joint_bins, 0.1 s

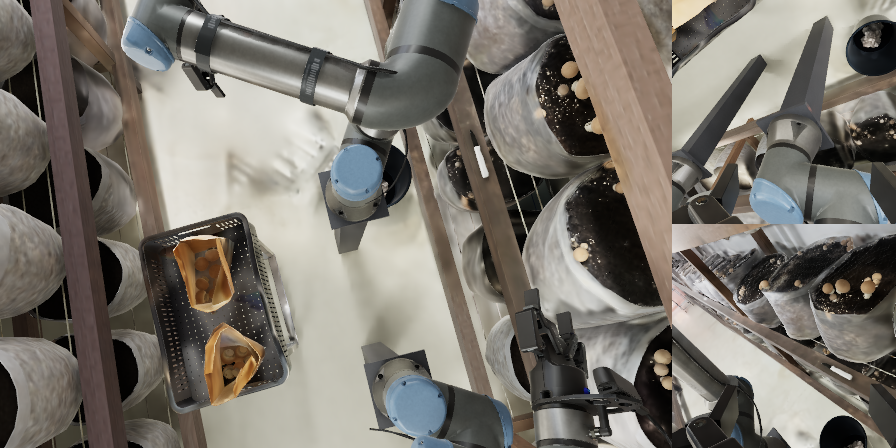R joints -31 -25 -130 -50 97 32, 212 -94 1439, 35 84 -42, 65 -54 -54, 87. L joints 59 -81 -95 -120 103 -5, -221 476 1288, 26 -41 -88, 53 82 -22, 87. Camera -117 -30 2192, 4 18 -98, 97 -23 0

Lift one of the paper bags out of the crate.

151 137 131 123 136 140 255 128 128 128 128 128 128 254
